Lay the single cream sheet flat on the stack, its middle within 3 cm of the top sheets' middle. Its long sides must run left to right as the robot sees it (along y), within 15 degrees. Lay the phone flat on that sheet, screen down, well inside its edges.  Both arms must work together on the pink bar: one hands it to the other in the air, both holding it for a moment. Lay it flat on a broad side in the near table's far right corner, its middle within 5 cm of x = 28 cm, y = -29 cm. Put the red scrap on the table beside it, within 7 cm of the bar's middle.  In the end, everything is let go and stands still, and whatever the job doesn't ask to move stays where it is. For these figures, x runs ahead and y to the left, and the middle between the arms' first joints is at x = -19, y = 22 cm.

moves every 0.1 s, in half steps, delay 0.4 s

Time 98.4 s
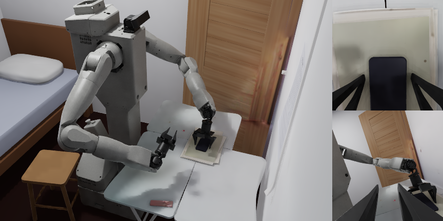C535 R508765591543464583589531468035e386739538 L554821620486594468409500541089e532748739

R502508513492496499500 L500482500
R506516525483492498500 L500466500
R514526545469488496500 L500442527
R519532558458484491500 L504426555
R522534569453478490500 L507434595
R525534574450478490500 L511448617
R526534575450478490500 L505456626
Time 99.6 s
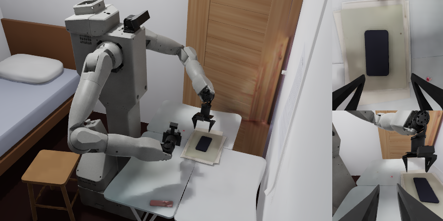C535 R512782611521514597597509478033e398743538 L554804643486594468409500541089e532738763

R524534582450476490500 L495452636e445438614
R529528578450476487500 L493450638e440432613
R531528577450476487500 L496448641e433426610
R530530580450478490500 L494446645e426422608
R530528583450478490500 L494446645e420420603
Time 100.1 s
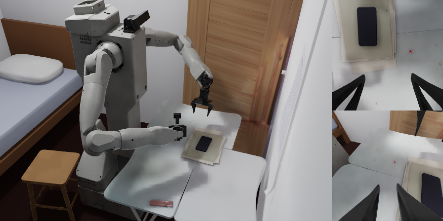C535 R517797631503561579600495500033e417751544 L553792672486594468409500541089e523726789

R524508555474486492500 L495462606e440440573
R524508552473486490500 L492462606e436438568
R518514517476492495500 L494476569
R515520544472486496500 L495476576
R518506537481490494500e550508537 L492484543
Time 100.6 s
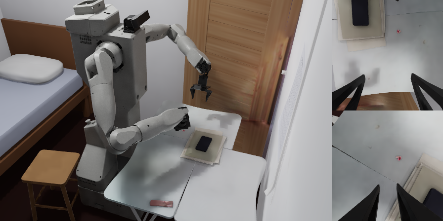C535 R521806649496587548597492522033e439755552 L553781697486594468409501541089e511712808

R521518552470486493500e576504555 L492474569
R520526557462484493500 L496468581
R517536562456482495500 L496464588
R524510559471486492500 L500474570
R527500542481490492500 L498482544
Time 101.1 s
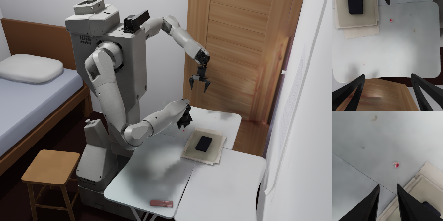C535 R524811654497596527595494531033e453756560 L552776712486594468409500541089e501702818

R516498515490496497500 L496492515
R506502498 L497496502
R502500496 L496498498
L498498497
L498498497
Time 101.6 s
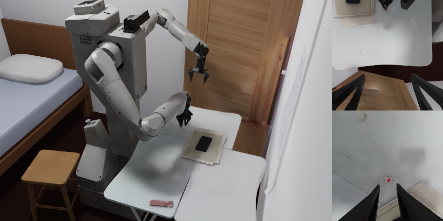C535 R527817666499600502590500543033e470755573 L552770728486594469408500540089e491693825

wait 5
R496518495500502497500
R494536492
R492542493
R490542497
R498528501
R502520503
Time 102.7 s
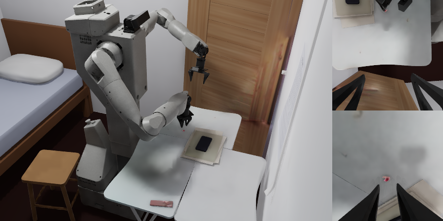C535 R528818665501600501591499542033e471755574 L551770728486594469409500541089e490692825

R501510504
R502510503
R501510502
R501510502
R501510502
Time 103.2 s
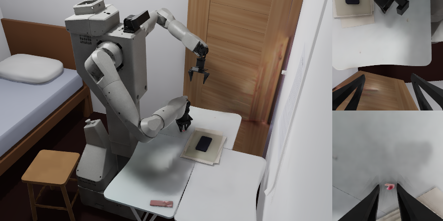C535 R527825664500600500591500542034e468757574 L551770728486594469409500541089e490692825

R502510503
R501510504
R501510502
R501510502500500497465
R501510502500500497465
R510510507502498493480
R501510504500498497482
R502510503500500497482
R502510503500500497482
R502510503
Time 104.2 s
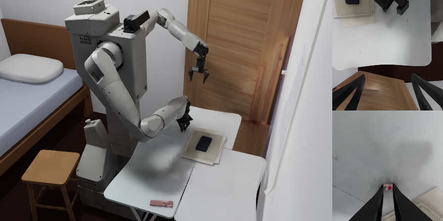C535 R527825663499600500591500541018e468757573 L551770728486594468409500541089e490692825

R502510503
R502510503
R502510503
R502510503
R502510503
R502510503
R502510503
R502494503
R502480503
R495466476
R488460451
R482474403
R480490377
R471498362
R468498361
R468496364e412456413
